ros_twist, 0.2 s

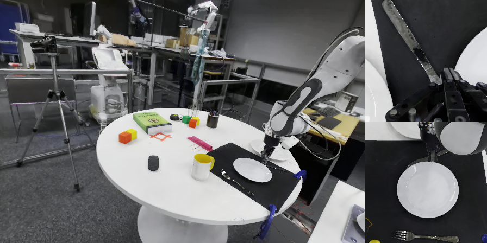R 464 -87 30, -1 1 -100, 0 100 1, 0. Camera 173 857 558, 65 -65 -38, -66 -74 13

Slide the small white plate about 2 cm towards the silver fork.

twist: {linear: {x: -0.001, y: -0.005, z: 0.009}, angular: {x: 0.00, y: 0.00, z: 0.00}}
gripper: {position: 0.000}
